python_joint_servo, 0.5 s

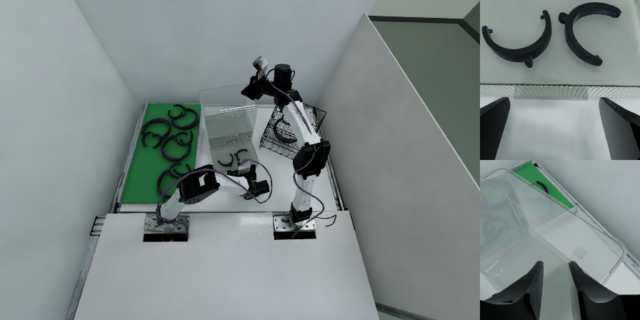R joints 11 116 120 -20 -41 -8, 520 -57 359, 53 82 -22, 83 -55 -6, 23. L joints -69 126 79 -37 -70 -85, 252 -38 50, 91 22 -34, 25 -97 2, 87. Camera -164 1 964, 47 -4 -88, -2 -100 4
right.servo_j([0.194, 2.018, 2.090, -0.355, -0.717, -0.141])
right.gripper.move(0.023)
left.servo_j([-1.202, 2.195, 1.371, -0.640, -1.227, -1.485])
left.gripper.move(0.087)

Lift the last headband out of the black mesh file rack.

right.servo_j([0.129, 1.613, 1.565, -0.212, -0.131, -0.002])
right.gripper.move(0.031)
left.servo_j([-1.060, 2.334, 1.906, -1.290, -1.034, -1.638])
left.gripper.move(0.058)
